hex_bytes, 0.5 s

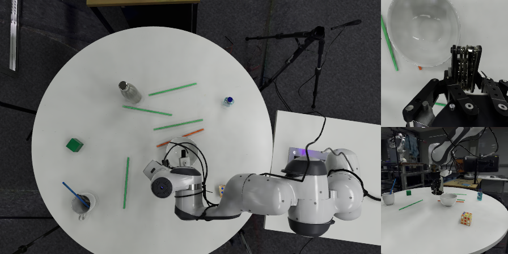R -100 1266 -95, -2 100 8, 10 8 -99, 44. Camera 1389, 0 100 9, 100 0 0

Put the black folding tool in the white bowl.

A2B55285A7857FD6D3F74
